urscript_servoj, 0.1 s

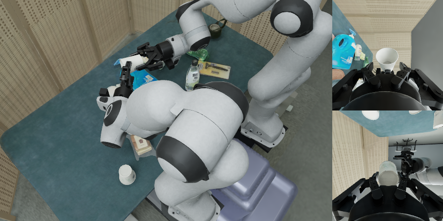R joints -19 -3 32 -148 117 107 -13, 470 57 317, 31 95 -2, -95 31 -1, 58. L joints -9 -16 15 -163 -115 110 17, 456 101 312, 60 -80 -1, 0 0 100, 85. Camera -111 491 1121, 35 -38 -86, -72 -70 1
servoj([-0.3299, -0.0595, 0.5597, -2.5771, 2.0388, 1.8665, -0.2344]) # right
rq_move(82) # right
servoj([-0.1498, -0.2788, 0.2544, -2.8363, -2.0113, 1.9137, 0.3036]) # left
rq_move(0) # left

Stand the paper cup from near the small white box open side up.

servoj([-0.3302, -0.0408, 0.5598, -2.5669, 2.0303, 1.8673, -0.2409]) # right
servoj([-0.1479, -0.2869, 0.2545, -2.8381, -2.0111, 1.9186, 0.2977]) # left
